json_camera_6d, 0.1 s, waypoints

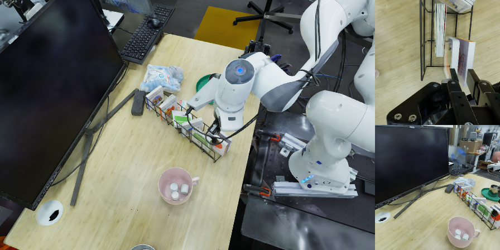R 117 14 922, -3 42 91, 68 -66 33, 20. Camera 972, 0 -52 -85
{"arm": {"position": [0.117, 0.014, 0.922], "rotation": [-0.734, -0.626, 0.261, 0.678, -0.659, 0.326], "gripper": 0.020}}

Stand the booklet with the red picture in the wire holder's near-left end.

{"done": true}
